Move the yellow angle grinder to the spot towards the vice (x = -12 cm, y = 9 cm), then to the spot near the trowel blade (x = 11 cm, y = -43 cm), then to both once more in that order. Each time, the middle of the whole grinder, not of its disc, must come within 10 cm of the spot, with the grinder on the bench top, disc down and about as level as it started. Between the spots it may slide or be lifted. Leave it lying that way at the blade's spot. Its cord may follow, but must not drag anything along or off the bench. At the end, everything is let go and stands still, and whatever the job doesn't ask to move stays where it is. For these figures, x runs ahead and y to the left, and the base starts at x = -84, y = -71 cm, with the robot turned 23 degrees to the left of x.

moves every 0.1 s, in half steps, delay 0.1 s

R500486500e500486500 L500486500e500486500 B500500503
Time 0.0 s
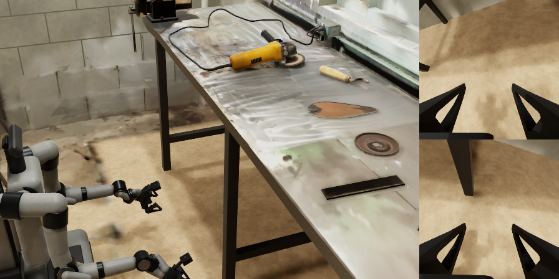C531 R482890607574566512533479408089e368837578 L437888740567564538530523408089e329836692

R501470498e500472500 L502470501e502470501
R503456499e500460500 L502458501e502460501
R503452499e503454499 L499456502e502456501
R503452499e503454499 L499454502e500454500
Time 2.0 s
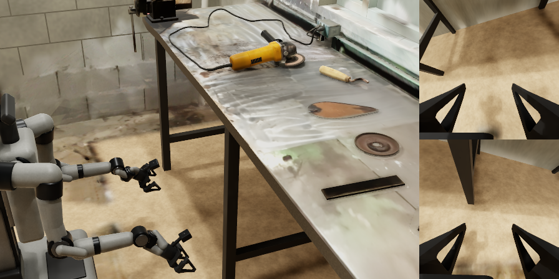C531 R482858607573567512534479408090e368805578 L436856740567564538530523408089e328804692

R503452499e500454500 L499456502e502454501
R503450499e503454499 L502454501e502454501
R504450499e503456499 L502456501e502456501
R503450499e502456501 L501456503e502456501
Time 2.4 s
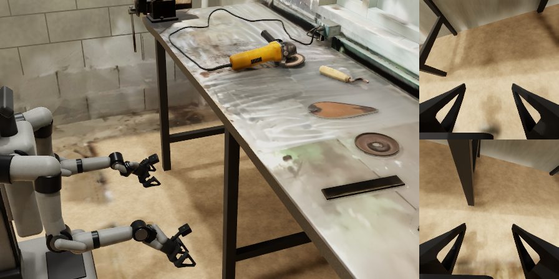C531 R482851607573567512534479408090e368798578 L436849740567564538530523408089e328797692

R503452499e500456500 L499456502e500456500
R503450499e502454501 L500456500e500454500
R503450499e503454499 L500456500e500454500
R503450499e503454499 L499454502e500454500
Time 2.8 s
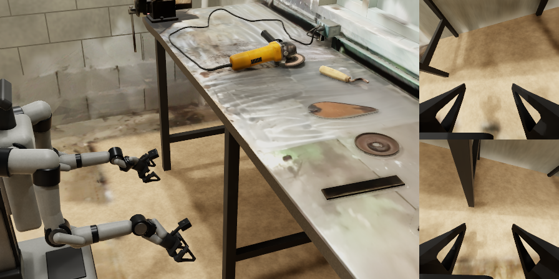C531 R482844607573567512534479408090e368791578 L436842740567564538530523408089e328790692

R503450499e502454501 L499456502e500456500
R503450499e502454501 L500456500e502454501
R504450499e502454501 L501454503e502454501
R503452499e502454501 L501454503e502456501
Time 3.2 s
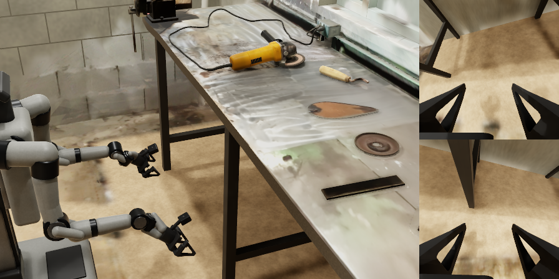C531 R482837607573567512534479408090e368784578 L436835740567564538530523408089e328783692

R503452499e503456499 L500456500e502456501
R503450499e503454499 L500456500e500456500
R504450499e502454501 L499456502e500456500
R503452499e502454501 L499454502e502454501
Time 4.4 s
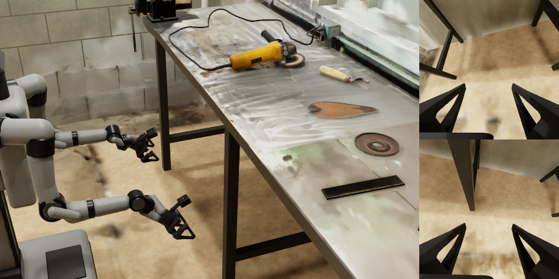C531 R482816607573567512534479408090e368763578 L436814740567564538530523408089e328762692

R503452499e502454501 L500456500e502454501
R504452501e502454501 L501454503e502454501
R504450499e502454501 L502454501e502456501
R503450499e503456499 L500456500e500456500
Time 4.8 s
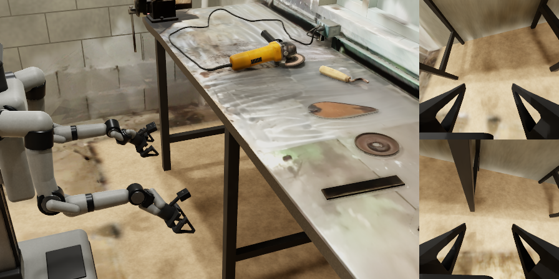C531 R482809607573567512534479408090e368756578 L436807740567564538530523408089e328755692

R503452499e500454500 L500456500e500456500
R503452499e502454501 L499454502e500454500
R503450499e502454501 L501454503e502454501
R503450499e501454498 L502454501e502454501
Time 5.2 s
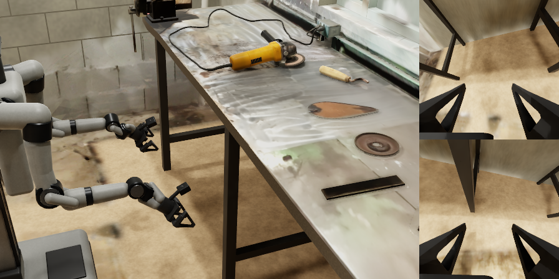C531 R482802607573567512534479408090e368749578 L436800740567564538530523408089e328748692

R503450499e503454499 L500456500e502456501
R503452499e502454501 L499456502e500456500
R503452499e502454501 L499456502e502456501
R503450499e502454501 L499456502e502456501
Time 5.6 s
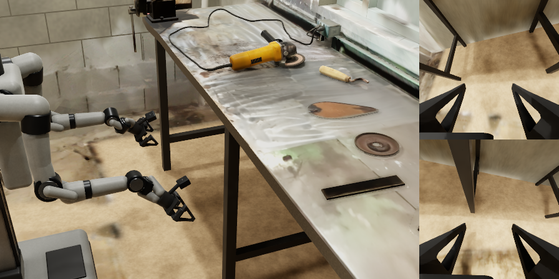C531 R482795607573567512534479408090e368742578 L436793740567564538530523408089e328741692

R504462499e503466499 L501468503e502468501
R503478499e503480499 L501480503e502480501
R503490499e502492501 L499492502e502492501
R502492501e500496500 Le500496500
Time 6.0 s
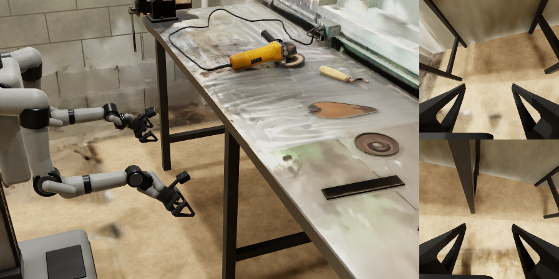C531 R482791607573567512534479408090e368738578 L436789740567564538530523408089e328737692

R503492499e502496501 L500496500e502496501
R503492499e502496501 L502494501e502496501
R503494499
R501496498
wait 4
R500472500 L498470499
R500446500503502499500 L496442499498500499500
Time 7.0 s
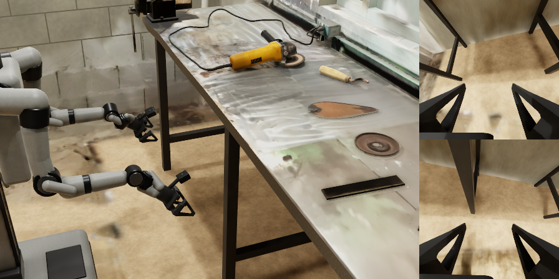C531 R482790607573567512534479408090e368738578 L436788740566565538530523408089e328737692

R504412499505504498500 L498404499497500497500
R501398496507504498500 L495390502495500496500
R502390494505504498500 L497380501
R502390494505506498500e507496511 L499384496494502498500
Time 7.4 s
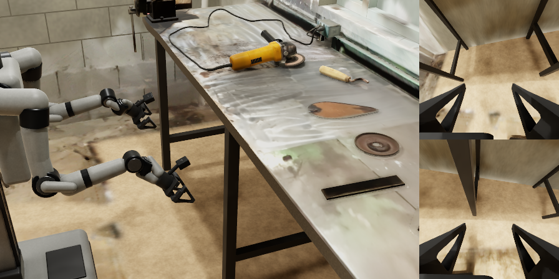C531 R482773608574566513532483407090e368737577 L435769740567564537531521407089e326736694

R501390496505506498500e513494517 L504380495494500498500e524486511
R504384501508504496500 L510370497496500494500e534482512
R501386504508502496500 L513374492496500494500
R502386501507504498500 L515376488493502495500
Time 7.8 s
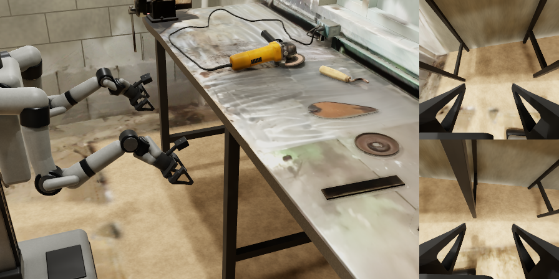C531 R482752606575565511528484405090e371736579 L435747739567565535532518407089e330733698

R499386502507504498500 L517374487493502495500
R502382501508504496500 L521370488496502494500
R501382498508504496500 L525372483494502494500
R499384497508504496500 L526374480494502494500
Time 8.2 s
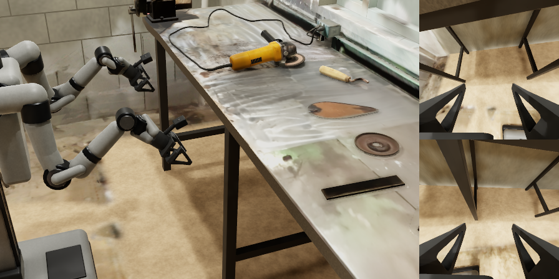C531 R481731606576564511525488404090e378732581 L437724737568566532531513406089e340725702

R499380497508502496500 L529374485498498495500
R499380491504504495500 L531382490499502491500
R500426487 L517420493496496501500
R497426490503502497500 L526420486497500497500
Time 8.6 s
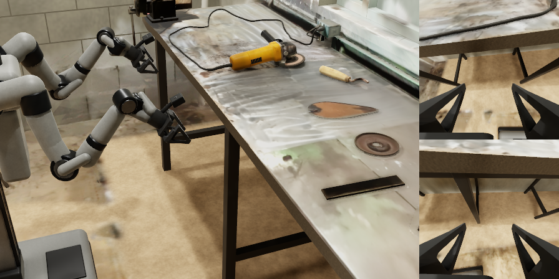C531 R481710605578561513523492403090e385722580 L443702733573562529530510405089e348713705

R495450496503502503500 L515450488494496506500
R496426494506502496500 L528428482496500499500
R495444496503504503500 L515442486496496505500
R493426489504502495500 L532426475496500499500
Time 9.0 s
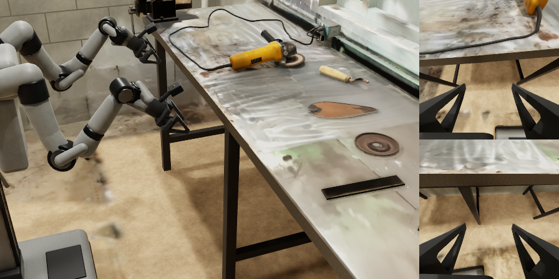C531 R480699604579560514522494403090e384713580 L446692731573563528530507405089e352702703

R492448493502504505500 L521448482496496505500
R494426487503502497500 L533430472495496502500
R493446495502504505500 L523448483
R490428486506502496500 L541434468496498501500
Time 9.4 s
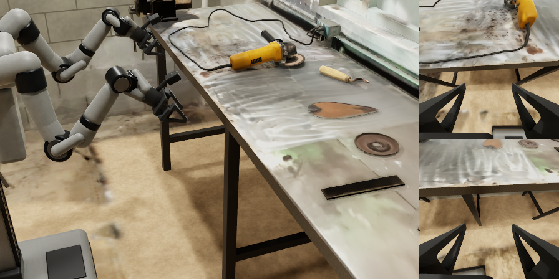C531 R479689603580559514521495402090e383704581 L451682727572563527531505405089e356692699

R491450490504502501500 L531456477
R493466495500502506500 L519474481
R492448493501500503500 L531452477496500499500
R489456494502502505500 L527466484
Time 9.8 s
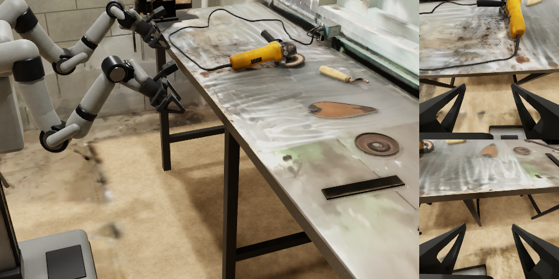C531 R477681601580559514519497402090e381696581 L456675723572564526531504405089e360681694

R486442485503504503500 L543454469e525436460
R483444481 L545458469497500497500e525438454
R482442479503504503500 L550466456492502497500
R485450482 L541472464
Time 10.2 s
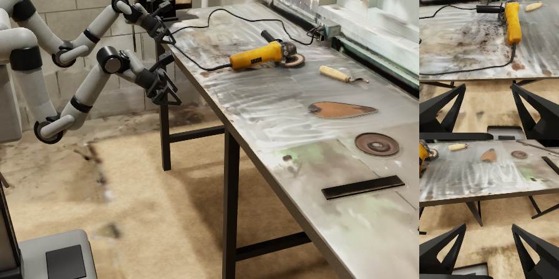C531 R475672599580558514518499402090e379688580 L463669719572564527533503406089e363671689

R490466488 L525480479
R490474488 L520486486
R488478485502502501500 L519490490e511470468
R489484483 L520492486e515480465
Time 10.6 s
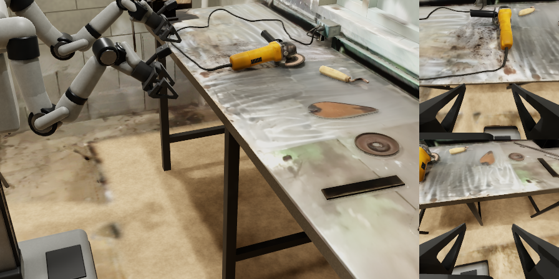C531 R473666596580559514517500402090e376681579 L468666716572564526532502405089e365663685

R490488488 L521490476495502496500
R493488489 L519496483
R493490491 L515500488
R493490491 L515496488
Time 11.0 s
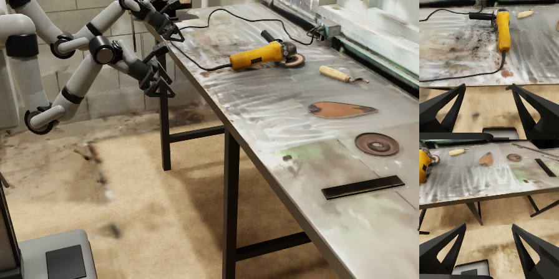C531 R471664594580559514517501401090e375679578 L471665713573564525532500405089e367660681

R491492490499502502500 L514496490
R494492492 L511494493e507486479
R498494495 L506496496e507492481
L506498489
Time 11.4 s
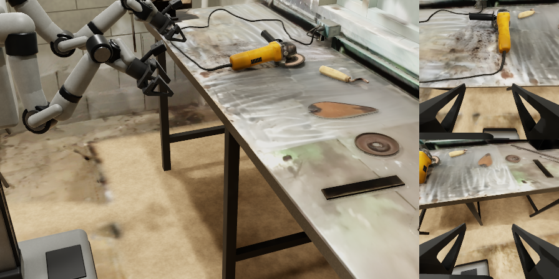C531 R470662593580559514517500401090e374678577 L473664713572564527533502406089e368659679

L503502492
L502500494
L504498495
L503498497
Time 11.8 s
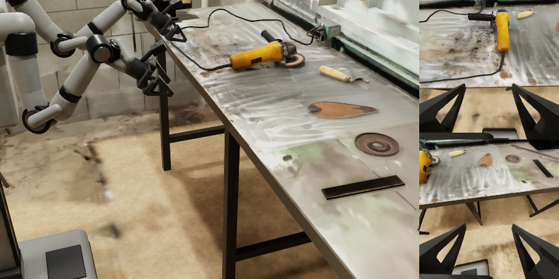C531 R470662593580559514517501401090e374678577 L473664712572564526533501406089e368658678

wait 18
B505499499
B510499499
B515498499
B518498499
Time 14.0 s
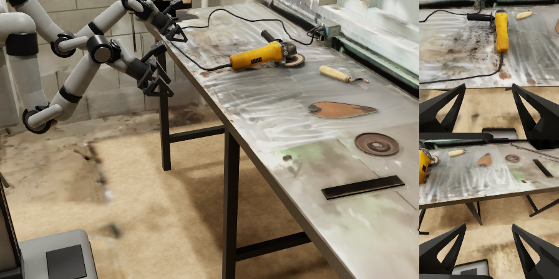C531 R471663593580559513516500401090e374678577 L474664712573564525532501405089e369658678

B519497499
B519497499
B519496499
B519496499
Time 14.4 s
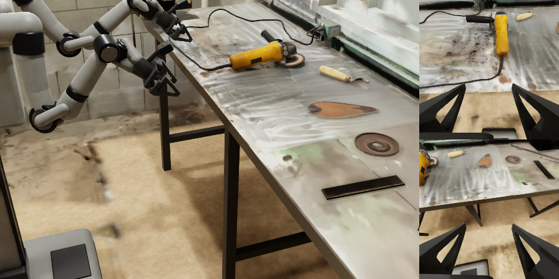C531 R476663594580559513516500401090e379678578 L479664713573564525532501405089e374658679

B519496499
B519497499
B519497499
B519497499
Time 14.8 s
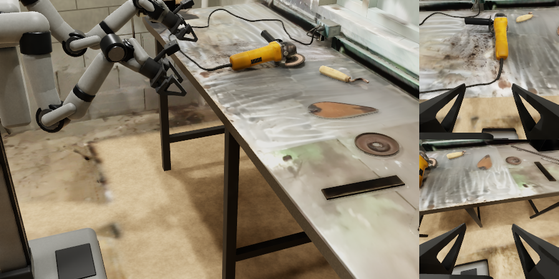C531 R480663595580559513516500401090e384678579 L484664713573564525532501405089e378658680

B519496499
B519496499
B519496498
B519497498
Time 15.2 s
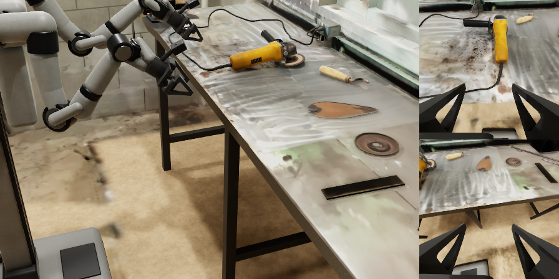C531 R485663595580559513516500401089e388678580 L489664714573564525532501405089e383658681

B519497499
B520497499
B520496499
B520496499
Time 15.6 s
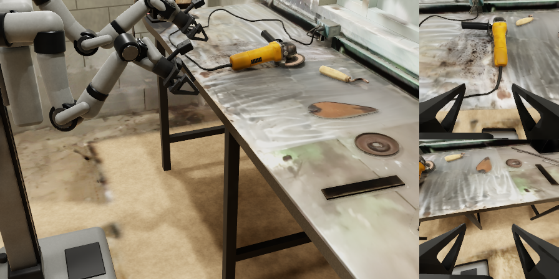C531 R490663596580559513516500401089e393678581 L494664715573564525532501405089e388658682

B519496499
B519497499
B519497498
B519497498
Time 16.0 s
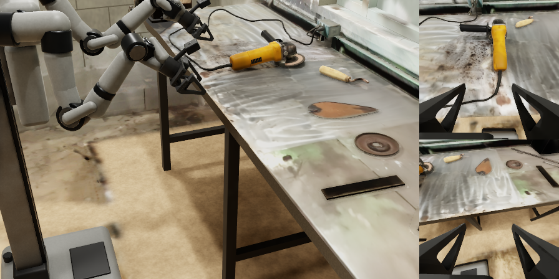C531 R495663597580559513515500401089e398678581 L499664715573564525531501405089e393658682

B519497499
B519496499
B519496499
B519496499
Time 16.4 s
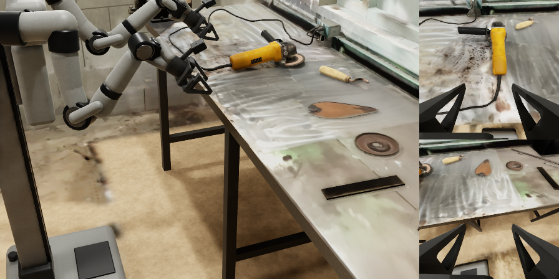C531 R500663597580559513515500401089e403678582 L504664716573564525531501405089e398658683

B520496499
B520497499
B520497498
B519497498
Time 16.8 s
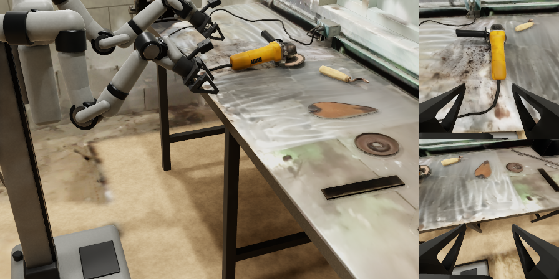C531 R504663598580559512515500401089e408678583 L509664717573564524531501405089e403658684

B519497499
B519496499
B519496499
B519496499
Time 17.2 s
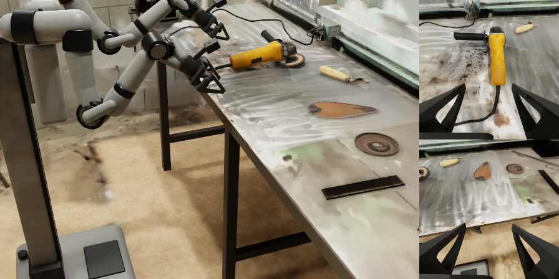C531 R509663599580559512515500401089e412678584 L514664717573564524531501405089e408658685

B519496499
B519497498
B519497498
B519497499
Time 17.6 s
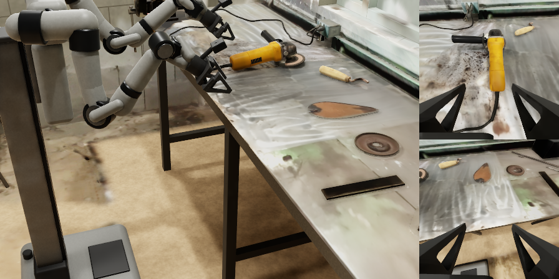C531 R514663599580559512515500401089e417678585 L519664718573564524531501405089e413658686

B519497499
B520496499
B520496499
B520496499
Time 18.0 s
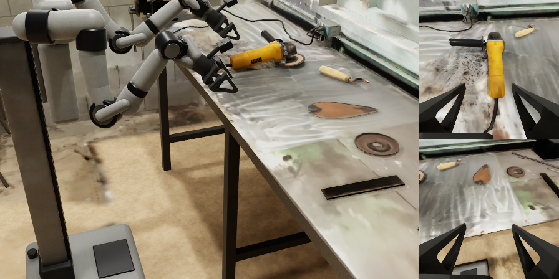C531 R519663600580559512514500401089e422678586 L524664719573564524530501405089e418658687

B519497499
B519497498
B519497498
B519496499
